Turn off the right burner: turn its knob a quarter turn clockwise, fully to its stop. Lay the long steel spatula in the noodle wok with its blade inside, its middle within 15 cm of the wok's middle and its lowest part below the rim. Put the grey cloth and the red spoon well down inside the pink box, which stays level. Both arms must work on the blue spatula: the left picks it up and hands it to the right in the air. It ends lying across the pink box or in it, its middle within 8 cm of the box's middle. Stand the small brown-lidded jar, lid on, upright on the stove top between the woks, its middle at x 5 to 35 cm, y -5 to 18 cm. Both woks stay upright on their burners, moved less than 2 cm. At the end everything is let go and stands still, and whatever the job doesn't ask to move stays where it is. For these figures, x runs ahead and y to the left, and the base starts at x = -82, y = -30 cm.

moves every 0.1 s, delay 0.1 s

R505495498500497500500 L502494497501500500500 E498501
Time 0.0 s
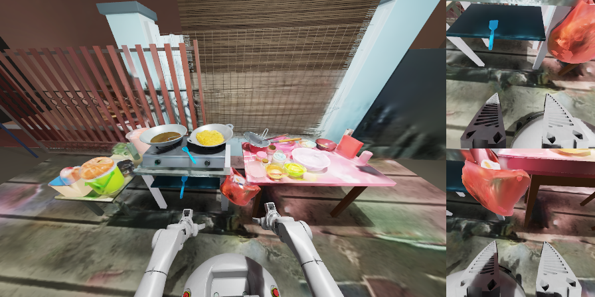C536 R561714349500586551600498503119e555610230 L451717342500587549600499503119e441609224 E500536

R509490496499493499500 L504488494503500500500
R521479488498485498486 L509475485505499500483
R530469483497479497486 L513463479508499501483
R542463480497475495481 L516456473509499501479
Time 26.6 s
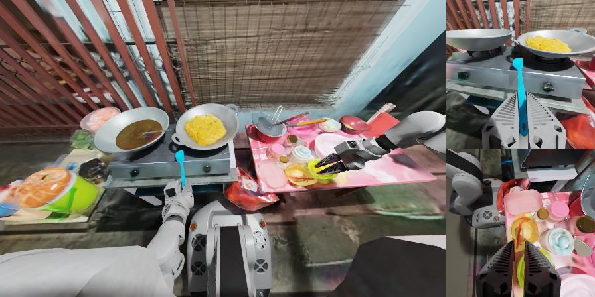C553 R621645321469595509510494599028e634553231 L452647307481561577597500524021e449565163 E500554

L483462473500502500500
L473456483501503500500
L462461490502507500500
L454471491502510499500
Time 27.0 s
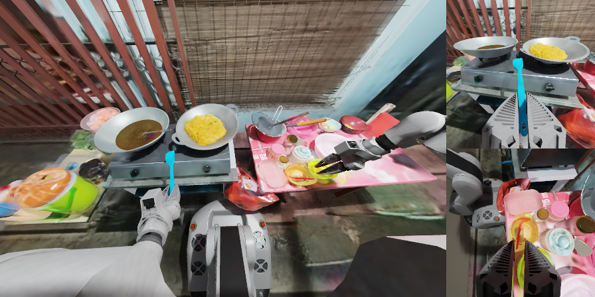C553 R621645321469595509510494599028e634553231 L443632295483560578598500521021e443541154 E500554

L449476491503512499500
L446479492504513500500e480462502
L443483492504513500500e477476505
L443484493504514499500
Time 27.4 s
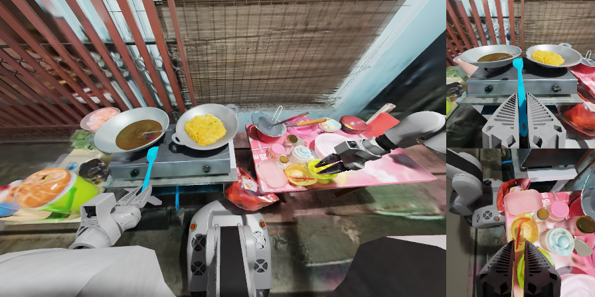C553 R621645321469595509510494599028e634553231 L420622291498556583600499503021e434523153 E500554

L443483495504514499500
L443482496504513500500
L450485498504511500500
L457487499504510500500
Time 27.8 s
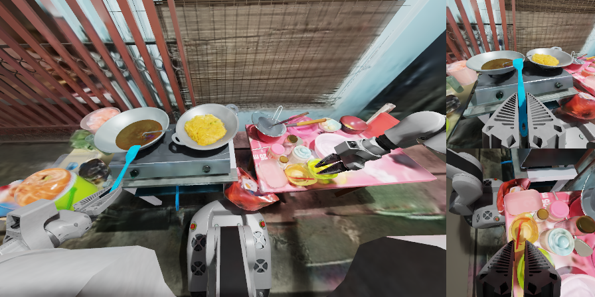C553 R621645321469595509510494599028e634553231 L397616287514552584599499484021e423521157 E500554

L472490500503507500500
L483493502502504500500e490510506
L493495502e497507502
L497497502
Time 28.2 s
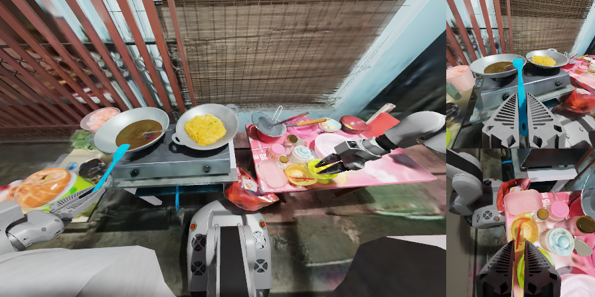C553 R621645321469595509510494599028e634553231 L386613286521550584597500476021e416524161 E500554

hold
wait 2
R496506501499501500500
R493512502498503500500
R488521505497506500500
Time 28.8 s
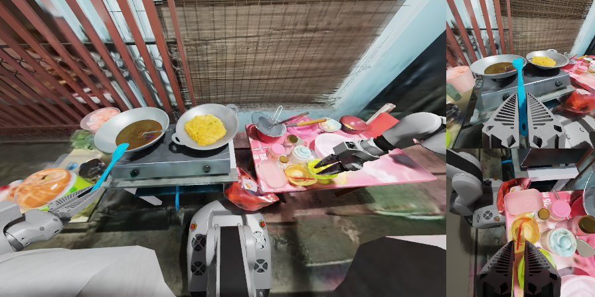C553 R621646321470595508510495599028e634553231 L386612287522549584597500475021e415525161 E500554

R484529507497508500500
R485526508498507500495
R488521509498505500495
R492517509499503500500
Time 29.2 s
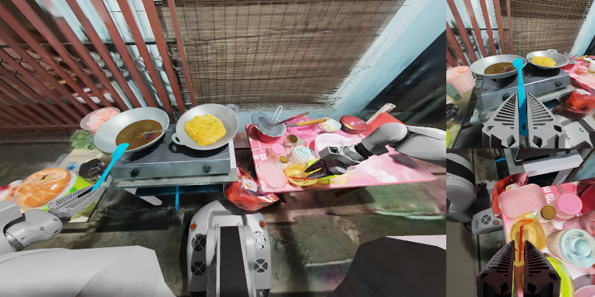C553 R614658321470595506520500598026e635552235 L386612287522549584597500475021e415525161 E500554

R497512513e494521505
R496510511e490532499
R489510512502502502500
R493512507
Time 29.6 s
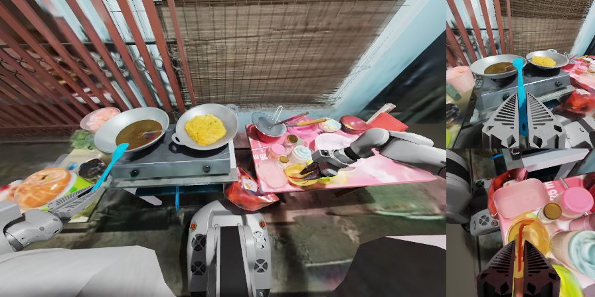C553 R611666322470595505522502598023e633557237 L386612287522549584597500475021e415525161 E500554

R497512506
R498510506e493516501
R498509505e493516500
R497506503500501500495
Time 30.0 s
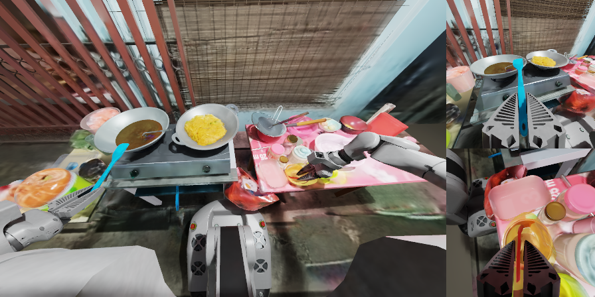C553 R609671323470595506522501597023e631562238 L386612287522549584597500475021e415525161 E500554

R498503501500500500495
R499501499500500500492
R500501498500500500492
R500501498500500500493
